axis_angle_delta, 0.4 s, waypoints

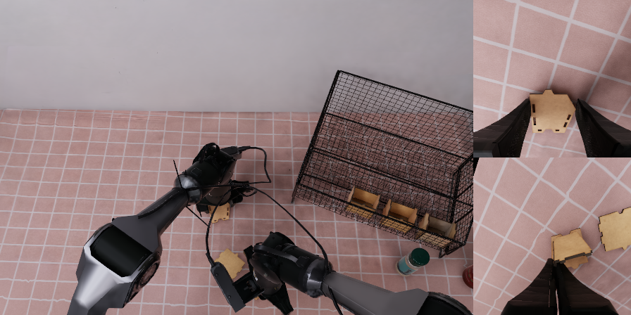R 186 -54 52, -2 -1 -100, 85 53 -2, 2. L 385 45 15, 1 0 -100, 25 -97 0, 50. Camera 18 8 939, 47 0 -88, 0 -100 1

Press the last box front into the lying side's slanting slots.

right position: 0.0 -0.1 -0.3; rotation: 0.76 -0.65 0.02 0.6; gripper: 0.0
left position: 0.0 0.0 -0.3; rotation: 0.24 0.82 -0.52 0.1; gripper: 3.9
